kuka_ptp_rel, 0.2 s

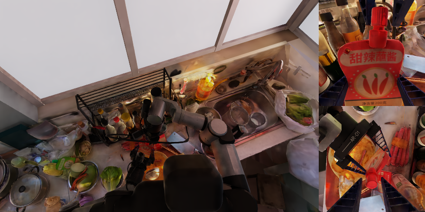R joints -97 -19 59 -70 -99 91 -131, 317 118 243, -26 27 -93, 89 44 -12, 35. L joints 4 59 -60 -134 -70 50 -3, 316 136 151, 92 -32 -22, -35 -93 -9, 80. Camera 40 55 1202, 46 -1 -89, -5 -100 -2

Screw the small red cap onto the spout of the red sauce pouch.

R: PTP_REL {A1 -0.31, A2 0.48, A3 0.04, A4 1.10, A5 -0.20, A6 0.31, A7 -0.68}
R: GRIP(36.3)
L: GRIP(39.5)
